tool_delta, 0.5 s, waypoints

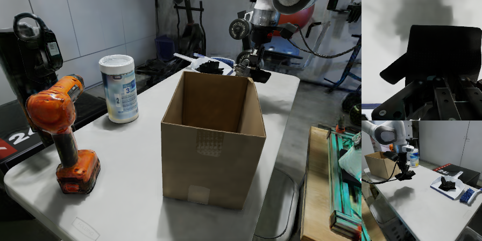R 290 290 784, 0 100 0, -50 0 -87, 13. Camera 434, 2 56 83, 100 -3 0

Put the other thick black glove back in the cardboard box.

R503545410500500522489
